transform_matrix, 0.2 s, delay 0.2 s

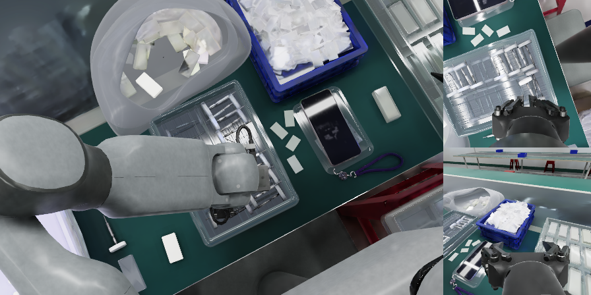R 300 -449 216, 75 34 -57, 41 -91 0, 89. L 271 50 89, 1 0 -100, -94 35 0, 14. Camera 170 102 1144, 18 -9 -98, -46 -89 0
right matrix: 0.524 0.407 0.748 0.300 0.230 -0.913 0.336 -0.449 0.820 -0.004 -0.573 0.216; gripper: 0.089
left matrix: -0.349 -0.937 0.005 0.271 -0.937 0.349 0.000 0.050 -0.002 -0.005 -1.000 0.089; gripper: 0.014

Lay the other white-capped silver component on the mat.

left matrix: -0.223 -0.975 0.000 0.265 -0.975 0.223 -0.002 0.045 0.002 -0.001 -1.000 0.083
